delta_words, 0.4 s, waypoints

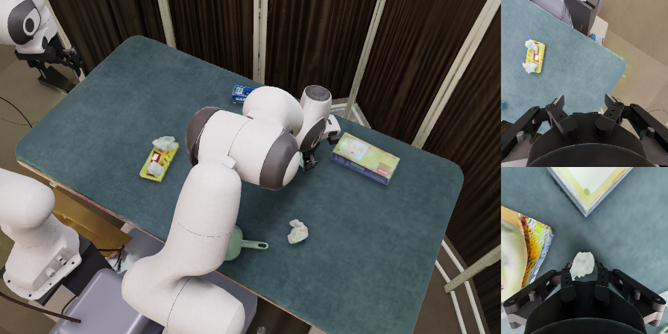R 186 1157 762, 0 100 0, 26 0 -97, 42. L -547 897 890, -1 100 0, -100 -1 0, 84. Camera 1179, 1 84 54, 100 -1 0

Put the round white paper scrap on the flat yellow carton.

R left 36 up 78 ccw 9 close 40 L open 1
